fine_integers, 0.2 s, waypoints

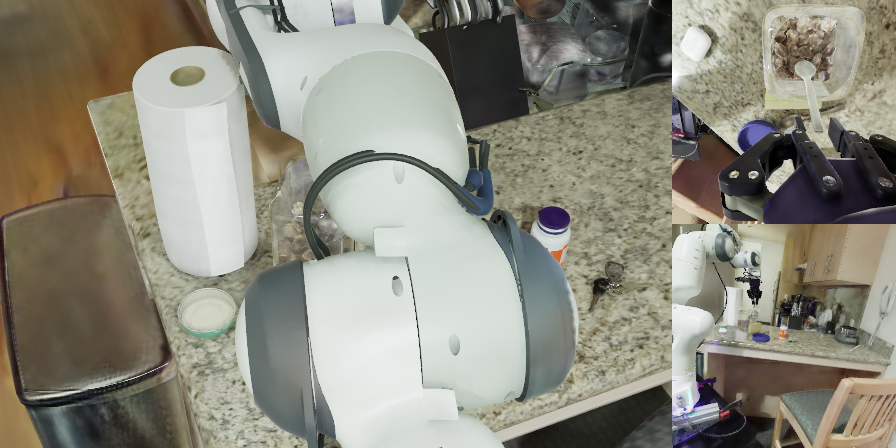R 579 276 207, 2 -15 -99, 99 12 0, 32. Camera -206 -4 907, 66 27 -70, 38 -93 0
57856,27581,20662,20056,22583,-1522,3152

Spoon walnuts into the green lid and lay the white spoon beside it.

57954,28177,20722,20103,22512,-1682,3233
